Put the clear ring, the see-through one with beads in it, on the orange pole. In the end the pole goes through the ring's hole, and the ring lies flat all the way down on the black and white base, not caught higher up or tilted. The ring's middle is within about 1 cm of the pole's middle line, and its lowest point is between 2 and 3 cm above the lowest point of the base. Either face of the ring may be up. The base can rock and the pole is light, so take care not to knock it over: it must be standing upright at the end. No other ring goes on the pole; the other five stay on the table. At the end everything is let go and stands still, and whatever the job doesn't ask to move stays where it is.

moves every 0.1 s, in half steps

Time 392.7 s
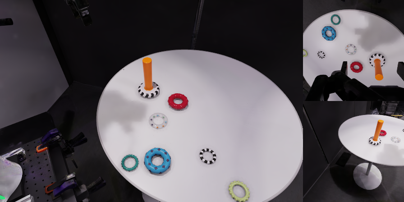C548 R457565379519598491447518583087e354504306

R510524501491486501500
R519546500481472500500
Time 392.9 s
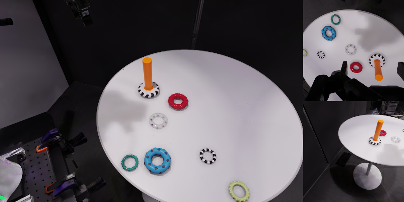C548 R457566379518598490445519581087e355503306

R529568501473462500500
R537582503471456499500
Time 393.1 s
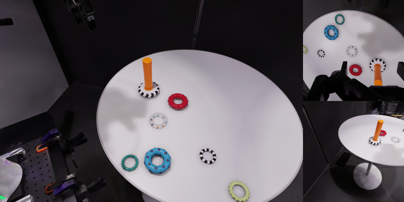C548 R458569379519597486440523577087e356503307

R540586506469452499500
R541584504469452499500
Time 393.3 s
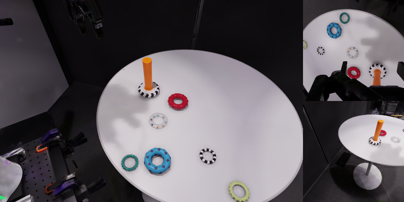C548 R462577379521596479430529565087e361502310

R541582504469452499500
R541580504471450499500
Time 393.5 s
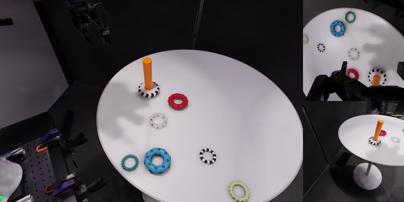C548 R464582379522594475424533557087e363502312

R541578504471450499500
R541578504470450501500
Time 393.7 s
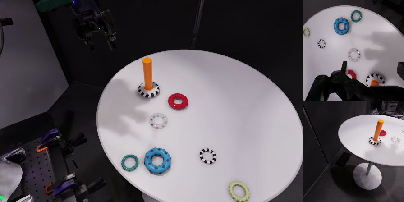C548 R467589379526592470417537541087e368501315

R541578504468450501500
R540578506468450501500
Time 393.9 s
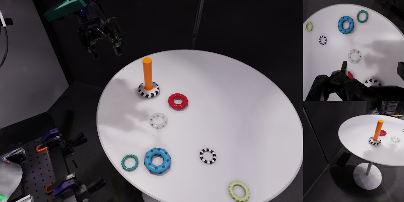C548 R470595378529589465413540528087e371501317

R540580506471450499500
R539580508471450499500
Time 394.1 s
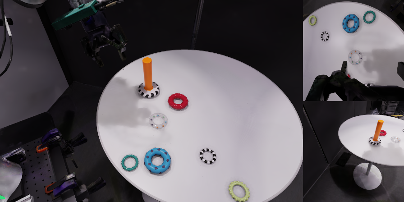C548 R473601378534586462410541514087e375501320

R540578506470452501500
R540578506470452501500
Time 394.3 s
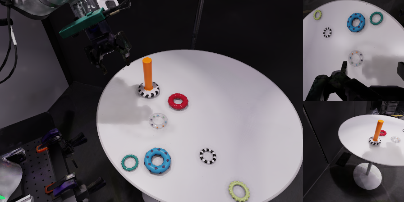C548 R475606378537584460409542503087e378502322

R542578507470452501500
R542578507470450501500
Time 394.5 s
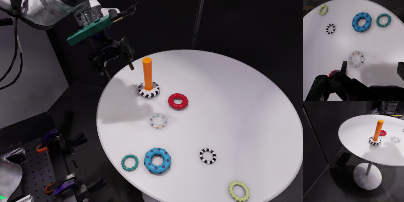C548 R478613378543580457410541486087e383502325

R542580507470450501500
R542580507472452504500
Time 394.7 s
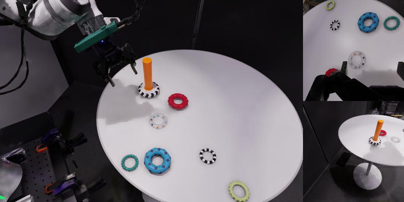C548 R481618378547577457412540475087e386503327

R542580507472452504500
R544578507472452504500
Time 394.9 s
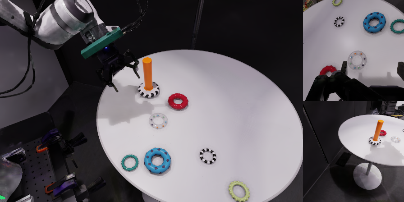C548 R484625379553573456416536459087e392505331

R544578505472452504500
R547580504472452504500
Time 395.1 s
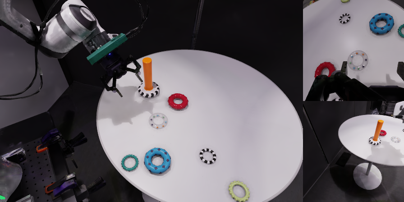C548 R487631379558570457422532446087e396507333

R547580502472452504500
R549580503472454504500
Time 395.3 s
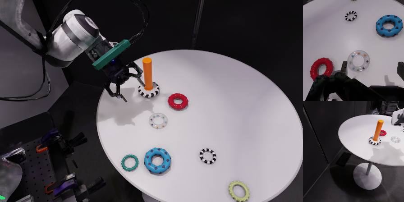C548 R490636378562566459429527435087e400509336

R549580505472454504500
R552580508472454504500
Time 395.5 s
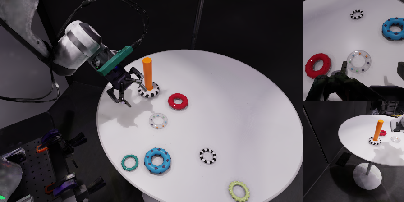C548 R492642378567563461437521425087e405512338

R541556510480466504500
R538552512482470505500
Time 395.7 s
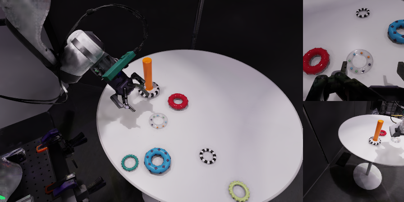C548 R495647378570561463443515419087e409514340

R536544513482470503500
R536542511482470503500
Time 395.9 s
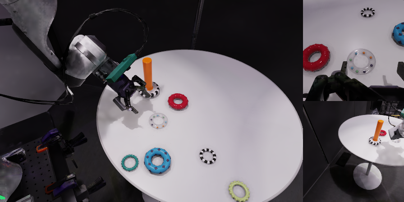C548 R496650378571560464448512416087e410516341

R529534509489478503500
R524530510491480503500
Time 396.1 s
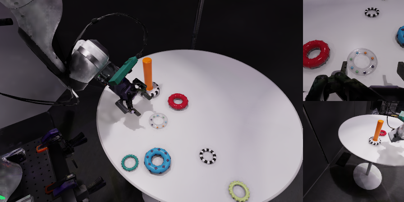C548 R498653378574559466454508412087e413518342

R524526511491482503500
R522522511493482502500
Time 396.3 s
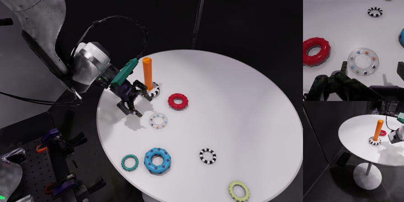C548 R500655378575558468457505410087e415519343

R520522508493484502500
R519520508493486502500
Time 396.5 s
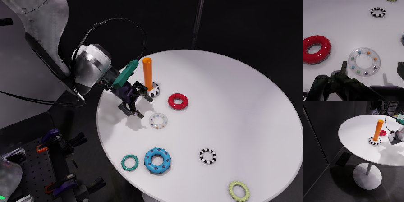C548 R500656378576558469460503408087e416520344

R519520508493486502500
R518518510493486502500
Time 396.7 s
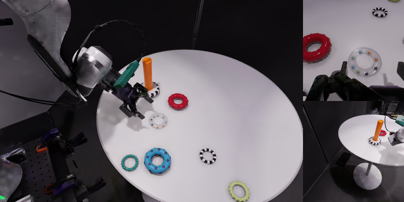C548 R501658378576557470462501407087e417521344

R516516509495488503500
R514510509498490501500
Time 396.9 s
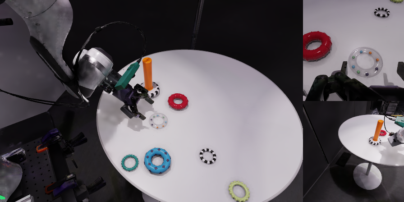C548 R502659378577557471464500407087e417521345

R510506509499494502500
R508502509
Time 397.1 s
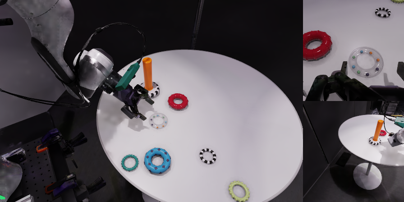C548 R502659378577557471465500406087e418522345

R508500509
R508500509
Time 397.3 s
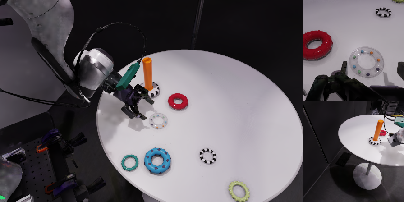C548 R503659379577557471466500406087e418522345

R506500506
R503500503
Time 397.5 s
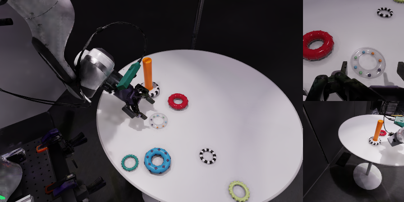C548 R503659379577557472466500406087e418522345

hold
hold
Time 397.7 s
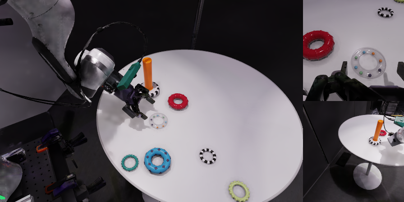C548 R503659379577557472467500406087e418522345

hold
R511520493
R521538486
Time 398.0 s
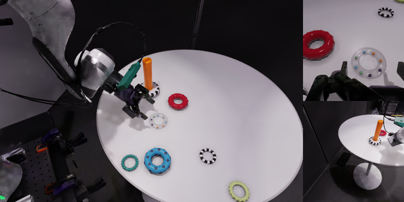C548 R504660379577557473467499406087e418522345

R519538487
R525544487
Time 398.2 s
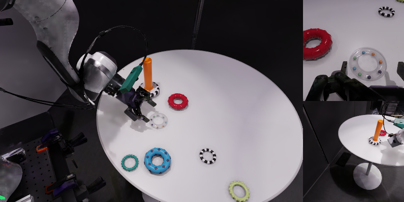C548 R505663377577557472468498405087e420524346

R526542489
R528538492
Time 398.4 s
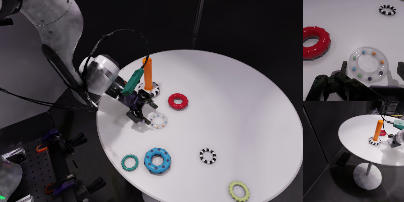C548 R507666377577557472468497405087e422526347

R521528494
R519524493504502499500
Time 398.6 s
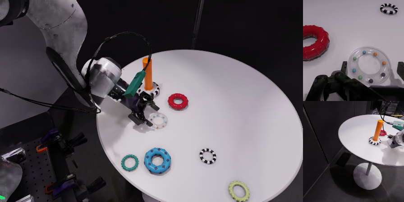C548 R509668376577557472468497405087e423528347

R519518493506502500500
R519516493506504500500
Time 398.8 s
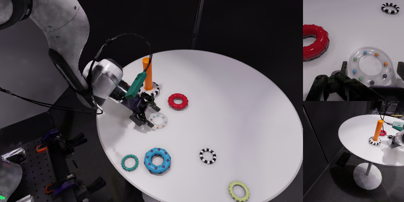C548 R510669376578557473468497405087e424529348

R519516493506504500500
R517516493506504500500
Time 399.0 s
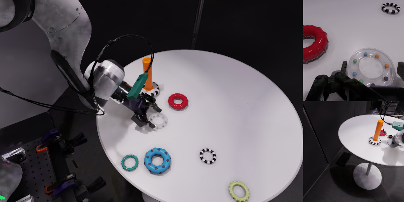C548 R511669375577557472468497405087e425530348

R517516493504504499500
R515516492504504499500
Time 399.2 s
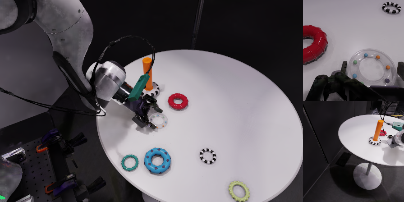C548 R512671375577557472468497405087e426531348

R512512495504504499500
R507508498506502500500
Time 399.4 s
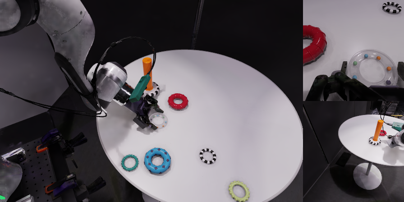C548 R513671375578557472468497405087e427531348

R502506499506502500500
R501504498506504500500
